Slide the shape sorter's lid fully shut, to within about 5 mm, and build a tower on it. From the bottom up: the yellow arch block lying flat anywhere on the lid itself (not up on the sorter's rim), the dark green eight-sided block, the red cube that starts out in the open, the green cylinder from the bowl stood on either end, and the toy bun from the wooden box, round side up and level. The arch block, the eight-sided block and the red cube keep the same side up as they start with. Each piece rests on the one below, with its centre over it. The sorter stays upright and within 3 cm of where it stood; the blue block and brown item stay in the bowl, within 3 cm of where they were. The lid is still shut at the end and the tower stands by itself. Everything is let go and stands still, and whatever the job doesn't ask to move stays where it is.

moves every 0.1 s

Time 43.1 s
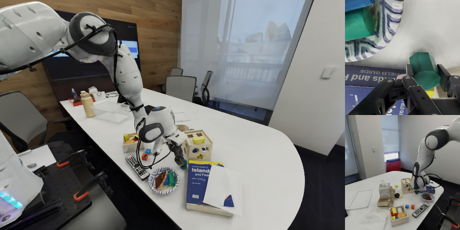C526 R514642386534594497505502600038e432493370

R485442499502496500490
R485431500502493500490
R486419500501490501490
R486411499500487501490
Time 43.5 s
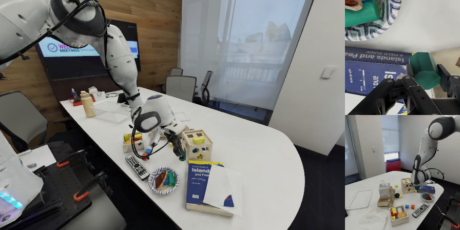C526 R513625386536593499502500600038e427480366

R487408501500485502490
R487431500500488502490
R489432501500488502490
R498432503499487502490
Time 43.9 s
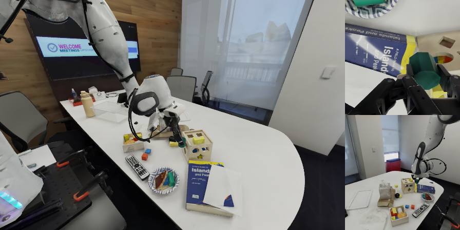C526 R512605387535594503494500600038e419464359

R507426507499486501490
R518430513500486501490
R526437516500486501490
R536457518500487500490
